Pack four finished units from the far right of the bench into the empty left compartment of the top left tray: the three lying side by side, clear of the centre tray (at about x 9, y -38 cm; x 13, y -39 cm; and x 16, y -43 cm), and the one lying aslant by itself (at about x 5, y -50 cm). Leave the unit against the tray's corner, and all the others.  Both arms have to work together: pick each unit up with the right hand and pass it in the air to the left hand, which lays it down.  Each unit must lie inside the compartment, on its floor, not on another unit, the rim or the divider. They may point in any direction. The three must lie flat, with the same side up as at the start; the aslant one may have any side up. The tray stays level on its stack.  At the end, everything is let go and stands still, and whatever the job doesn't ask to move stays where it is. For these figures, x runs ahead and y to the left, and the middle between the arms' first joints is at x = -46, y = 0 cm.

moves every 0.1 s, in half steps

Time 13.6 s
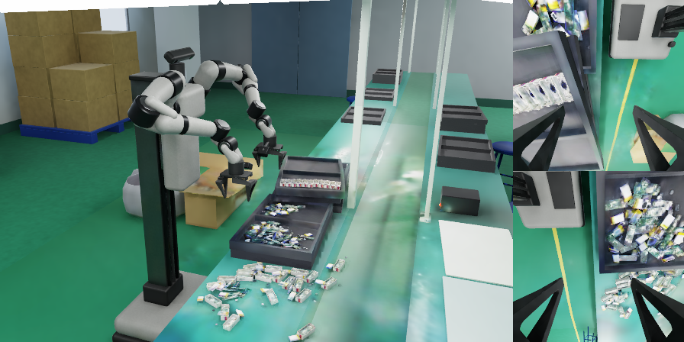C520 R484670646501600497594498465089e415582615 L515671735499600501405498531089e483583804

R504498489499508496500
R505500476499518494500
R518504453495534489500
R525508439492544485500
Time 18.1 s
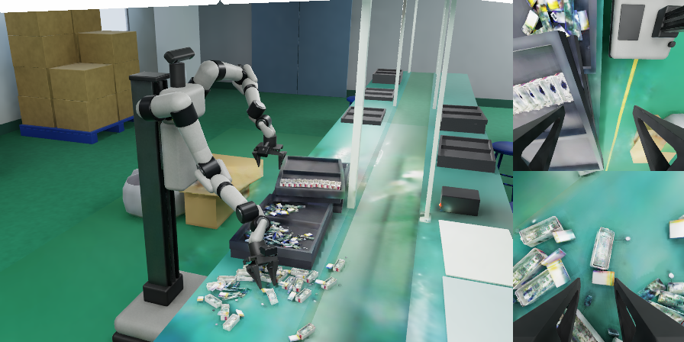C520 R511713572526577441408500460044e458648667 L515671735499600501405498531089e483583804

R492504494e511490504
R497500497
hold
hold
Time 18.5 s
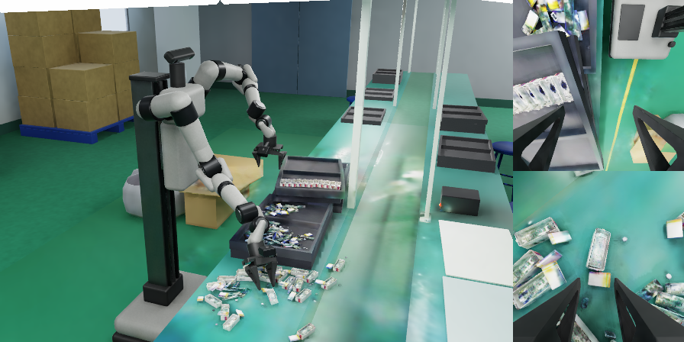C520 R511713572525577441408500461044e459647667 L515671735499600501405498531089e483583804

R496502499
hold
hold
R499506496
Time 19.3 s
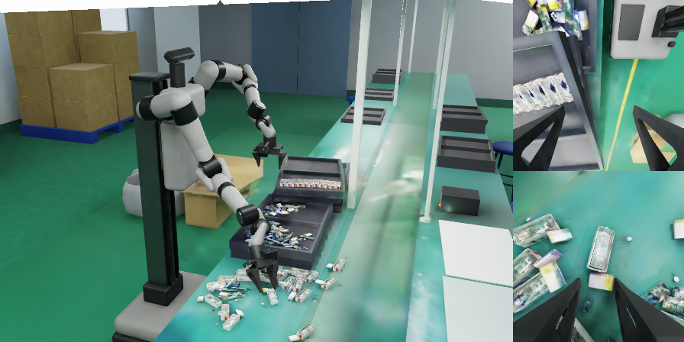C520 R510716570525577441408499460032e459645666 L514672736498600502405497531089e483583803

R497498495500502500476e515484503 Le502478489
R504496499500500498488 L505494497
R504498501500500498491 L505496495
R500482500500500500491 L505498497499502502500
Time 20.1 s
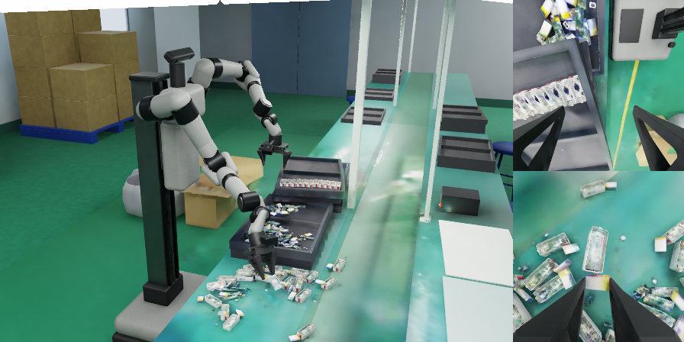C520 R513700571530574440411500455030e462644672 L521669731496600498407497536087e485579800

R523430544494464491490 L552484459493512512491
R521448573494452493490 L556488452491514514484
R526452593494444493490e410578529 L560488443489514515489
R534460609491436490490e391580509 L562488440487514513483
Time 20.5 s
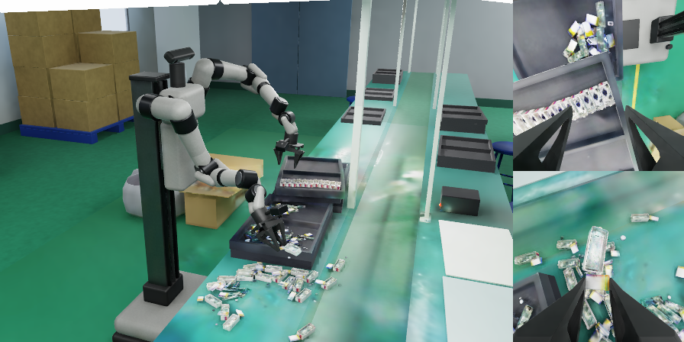C520 R525684588558567453435503424030e452654681 L535665722488599492411493545066e492583794

R531468606487434489490 L558490439487514513489
R530486612488436491490 L558492439486514510483
R537482615487434487490 L559490435485514508489
R542482616486432485490 L557492435486514503488
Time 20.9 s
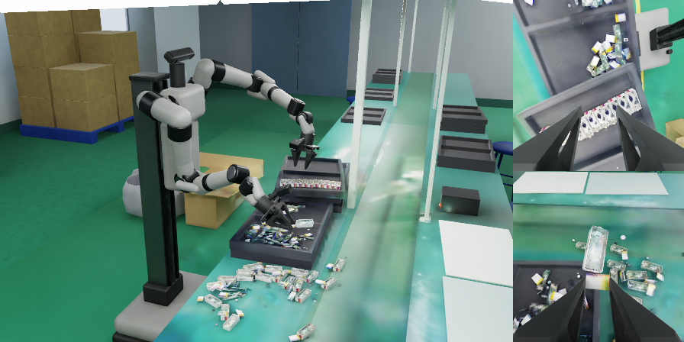C520 R534678612581556482478500402030e434664679 L548662710480597483416492554044e499590784

R540488616484434485490 L559492435486512501494
R539494620484434483490 L551492437486512501500
R537494621486432483490e455504455 L549492439486512501500
R536500619486432485490e472498443 L539494448488510501500
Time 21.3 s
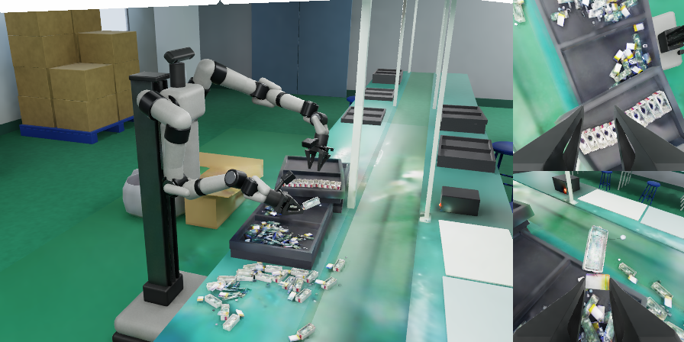C520 R543676639587545519526490404030e424666673 L559660699479595475420498560039e504596774

R538506618482432486490 L532494453490508502500
R544494617481432482490 L522496464494508501500e512496448
R546492617483432481490 L517496469496508501500e509488453
R543496605486444485490 L513494476496506501500
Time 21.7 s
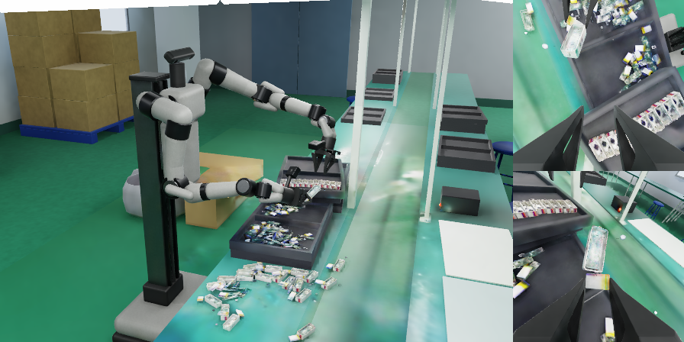C520 R551677665574539554566475429030e427663664 L564662694476593473423499564039e506598765

R541496597489456488490 L511486477
R533494572494476493490e540480478 L505488486
R526494547497492497490e524488490 L501494494
R514492517 L501494496
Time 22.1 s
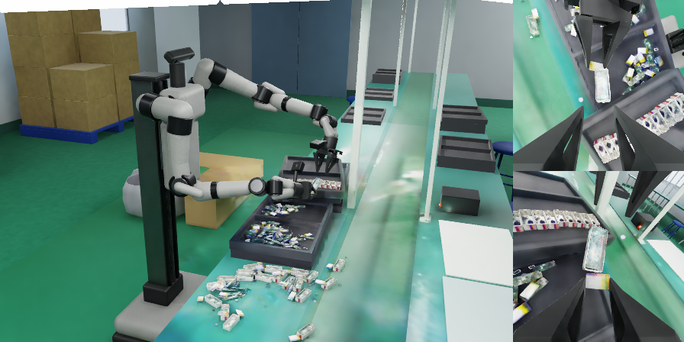C520 R557677680565538565576470442030e433660661 L565661692475593471423500564039e506598763

R508496498 L501494496e500480492
R504500493 L501494496e500480492
R504498493 L500490492
R504498493 L500490492
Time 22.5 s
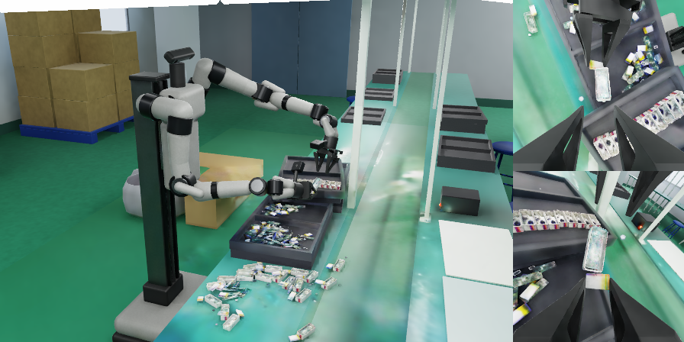C520 R557677680565538565576470442030e434660661 L566660693476593473424499564039e506596762

R504496493 L499496496
R503498495
hold
hold
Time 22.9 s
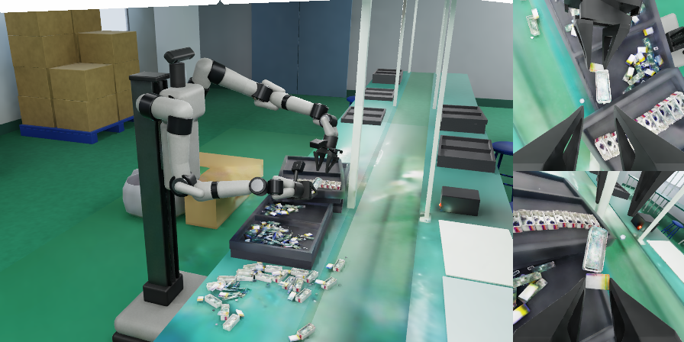C520 R557677680566538565575469442030e434660661 L565660692476593472424500565039e506596762

hold
hold
L491514498502496501500
L484528493503492503500
L482532494503490503500
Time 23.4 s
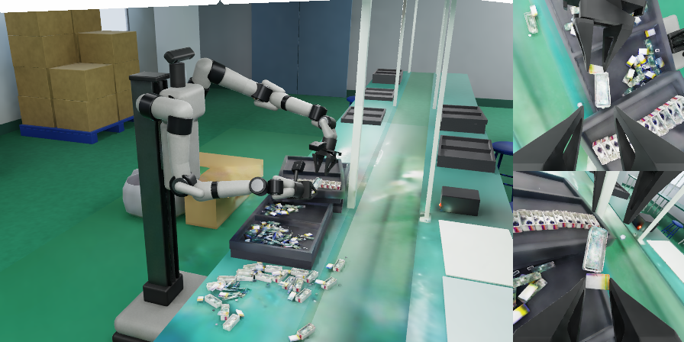C520 R557677680566538565575469442030e434660661 L564663690477593472421499562039e506596762

L484532493503490503500
L487530497503494503500
L491524498
L493518497
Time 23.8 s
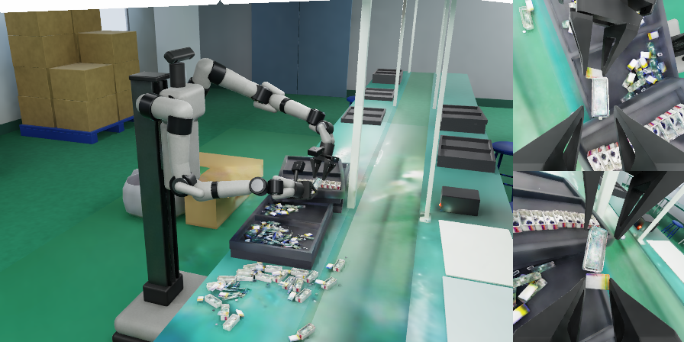C520 R557677680566538565575469442030e434660661 L562667690476593473420497560039e506597762

L495516497
L496514499
L496512499e501496494
L498508500500500500476e501492494
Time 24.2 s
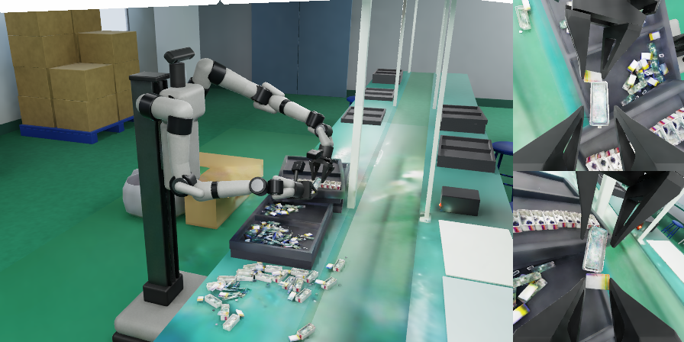C520 R557677680566538565575469442030e434660661 L561670690476593473420496560033e506598761

L500504500500500500476
L503494497500500498488
L502494500500500500492
L500496500500500500492
L500496498500500500492
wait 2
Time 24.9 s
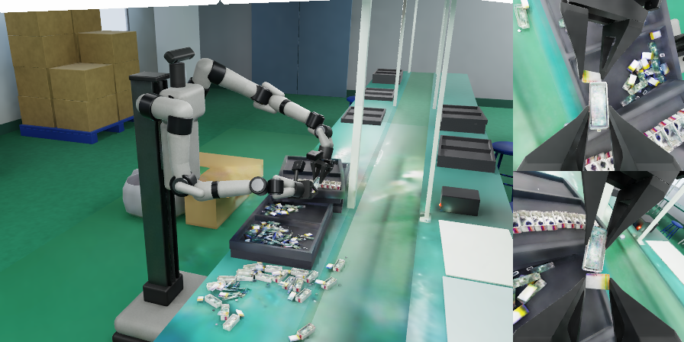C520 R557676680566538565575469442030e434660661 L561670690476593473420497560024e506598761

R500500498500500500514
R498498499500500500514
R487494489500500500511
R478488478 L499504502
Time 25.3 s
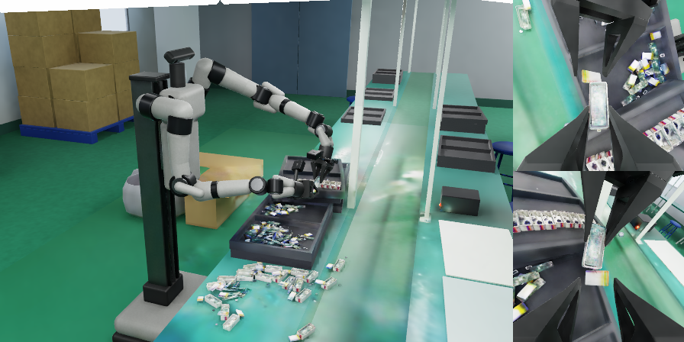C520 R557675678567538564574468441043e433660660 L561669689476593473420497560023e506597761

R462486451501506504500 L505502519
R450488438505514505500 L511498537
R442494411509534512500 L516494570496478499490
R437502400512548518500 L522490593489458498490
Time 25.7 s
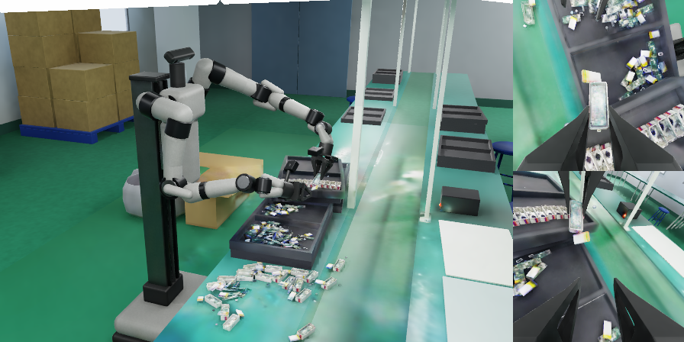C520 R548672661575540552564475427043e424663660 L563667696479592467415499553023e504596768

R440504393515554519496e442514514 L526498621485442497490
R446508392515556519500e458510512 L529500633483432498490
R451510386513556520494 L520510639485430499490
R453510388515556519500 L517508636485432497490
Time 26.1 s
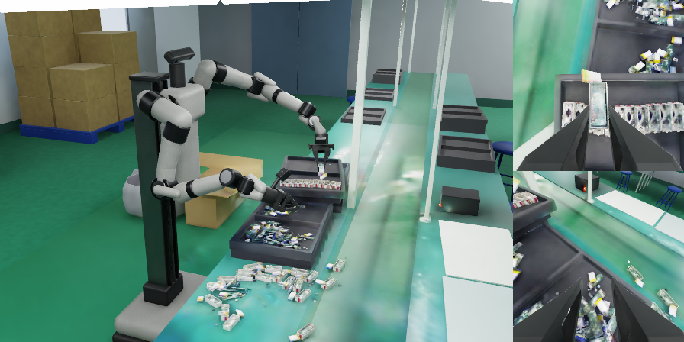C520 R536674636584548523531491405037e417665663 L568665720501586449401506508023e496591789

R457514387513558520494 L517506634483432496490
R459516386511558520500 L516508638483430496490
R460522384511558520500 L512514639485430495490
R466520383509558521500 L511512635485432495490
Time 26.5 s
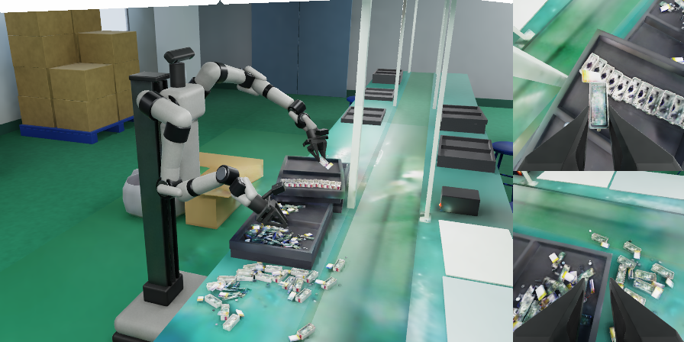C520 R526680612579561492489501401032e422665666 L572666745531578446409508459023e485586803

R469534386509558521500e560486494 L510514629482434494490
R472540389507558519500 L509518627482432494490
R477556401507556519500 L507524626483432496490
R486566415508552517500 L508524621483434496490
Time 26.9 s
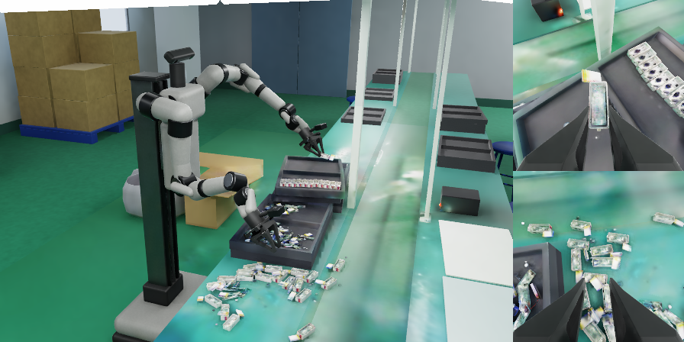C520 R518692588558574465448500414032e435661666 L575668769559568456439502421023e479584809

R498566439507536511500 L511530615486444495490
R511558458503518503500 L509538609489456496490
R517544477500506500500 L507538581496476499490
R513534485 L505536554500492502490
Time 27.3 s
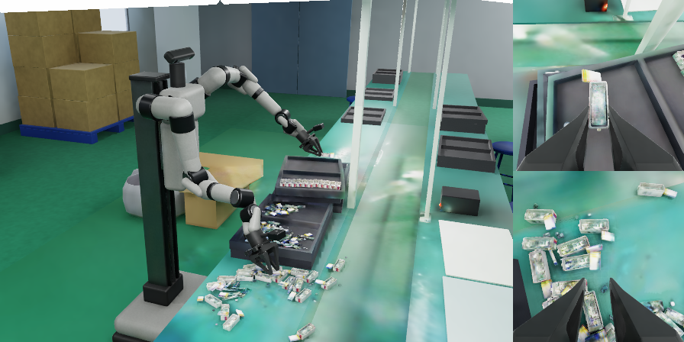C520 R517705580548578459437498422032e445657666 L577674788570565469462497408023e478586810

R514512497 L503518522
R510496498 L504504499
R508492498 L501500494
R508492498 L501500496
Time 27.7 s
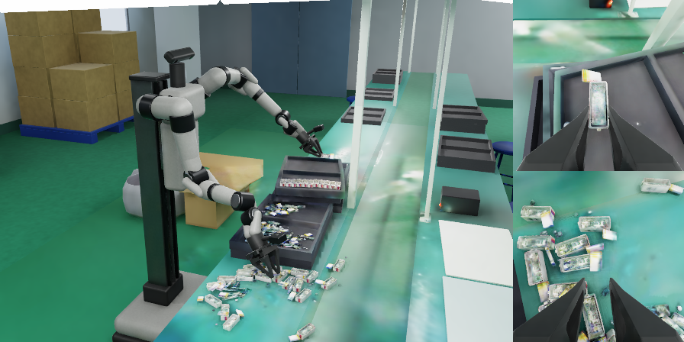C520 R518707579548578460437499422032e446656666 L578676791570565470463497407023e478587810

R508492498
R508490498
R506494499
R504496501
hold
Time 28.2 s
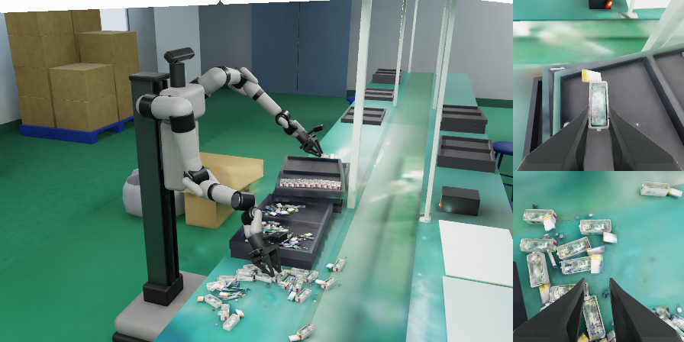C520 R519706579549577459437499422032e446656666 L578676791570565470462497407023e478587810

hold
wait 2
R507510494 L503518493500506500490
R512522491 L505534488500510500490
R510524491 L503544493500508502490
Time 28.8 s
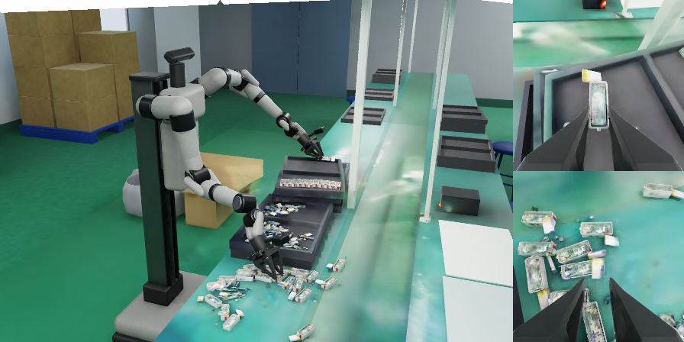C520 R521708578550577459438499422032e447655665 L579679788569564466458496409023e479590809

R504520493 L498540499
R504514493 L500526500
R503512495 L502518500
R499506496 L501512504
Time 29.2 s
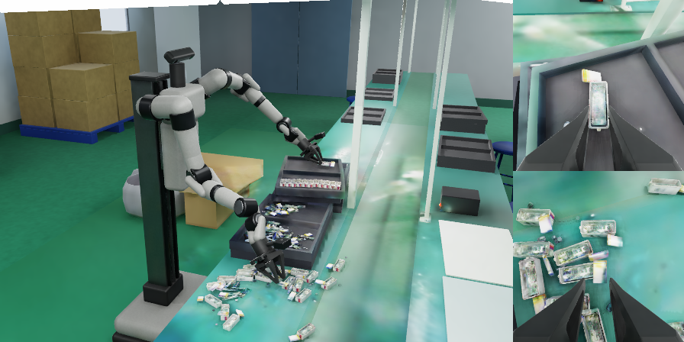C520 R522710578550577460438499422032e449654664 L578684787568565465457495410023e481594808

R497502497 L501510506
R497500497 L501506506502502500517
L501504506502502500517
R497500497 L499502506502500500512
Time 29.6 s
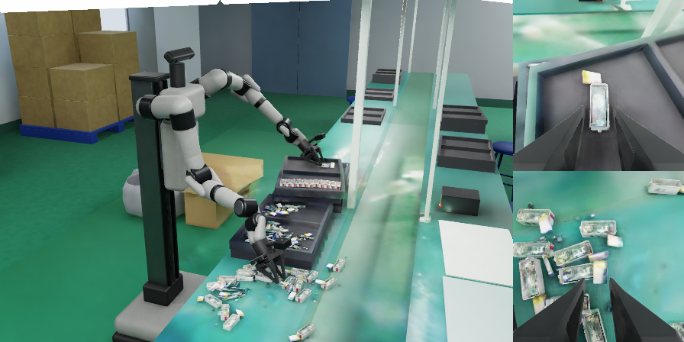C520 R522710578550577460438499422032e449654664 L579685787568564464456496410038e481595808

R498502499 L499502506
R498502499 L499502506
L499502506
L499502504
L499502504
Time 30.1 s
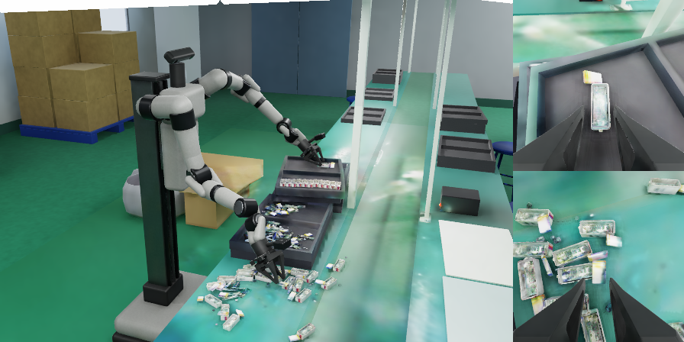C520 R522711578550577459438499422032e449654664 L579685788568564464456496410038e481595808

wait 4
R497506497 L495488497
R495510495 L493476496
R497510497 L486462477500502500500
R501508498 L486448460500504498500
